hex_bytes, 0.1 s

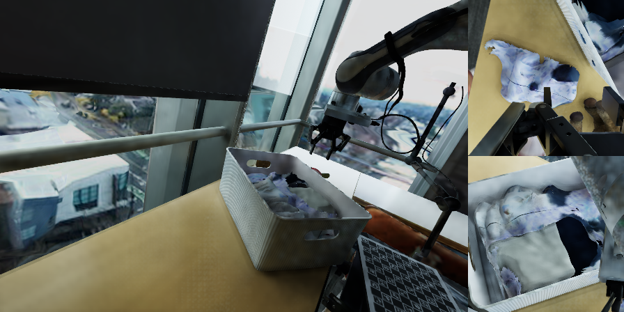R 371 204 764, -2 100 0, -97 -1 22, 56. Camera 408, 9 35 93, 97 -25 0

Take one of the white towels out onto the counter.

95B8298048098098425CA
